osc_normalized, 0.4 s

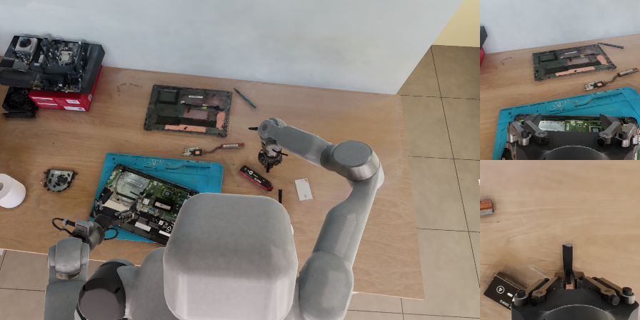R 529 -142 10, 0 0 -100, 1 -100 0, 11. L 304 343 224, 80 -18 -57, -24 -97 -3, 89. Camera -32 -49 1344, 40 2 -92, 6 -100 1

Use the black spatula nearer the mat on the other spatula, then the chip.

[-0.031, -0.010, 0.093, 0.003, 0.000, -0.003, 0.79, 0.000, 0.000, 0.000, 0.000, 0.000, 0.000, -1.00]
